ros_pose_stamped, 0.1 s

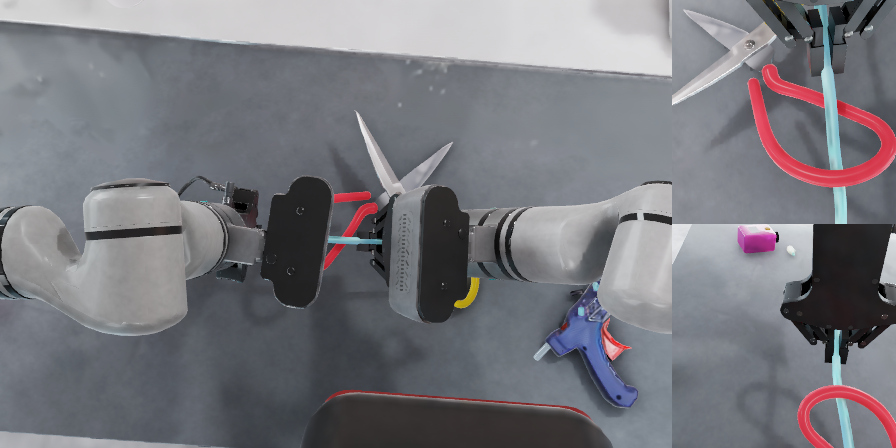R 251 65 101, 9 65 -75, 99 0 13, 7. L 255 187 101, 18 2 -98, -98 13 -17, 6. Camera 143 -3 869, 16 13 -98, 6 -99 -12
right_pose: {position: {x: 0.2506, y: 0.0651, z: 0.1013}, orientation: {x: -0.645, y: -0.678, z: -0.287, w: 0.204}}
right_gripper: {position: 0.0068}
left_pose: {position: {x: 0.2549, y: 0.1868, z: 0.1012}, orientation: {x: -0.658, y: 0.748, z: -0.049, w: 0.074}}
left_gripper: {position: 0.0063}

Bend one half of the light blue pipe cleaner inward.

right_pose: {position: {x: 0.2507, y: 0.0650, z: 0.1003}, orientation: {x: -0.645, y: -0.678, z: -0.287, w: 0.204}}
right_gripper: {position: 0.0197}
left_pose: {position: {x: 0.2550, y: 0.1870, z: 0.1012}, orientation: {x: -0.658, y: 0.748, z: -0.048, w: 0.075}}
left_gripper: {position: 0.0000}
